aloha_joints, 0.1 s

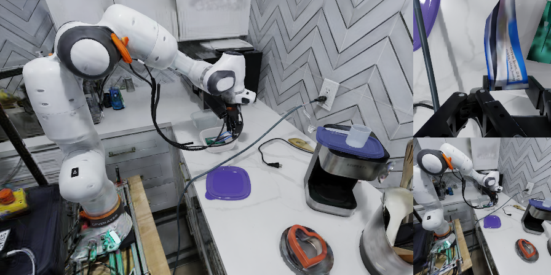R joints -3 2 10 -121 0 127 10, 560 64 93, 3 0 -100, 7 100 0, 48. Camera 139 -568 602, 35 74 -57, 90 -44 -2
[-0.051, 0.041, 0.167, -2.106, -0.008, 2.218, 0.181, 0.54]

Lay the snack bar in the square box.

[-0.014, 0.126, 0.195, -2.055, -0.021, 2.224, 0.209, 0.54]
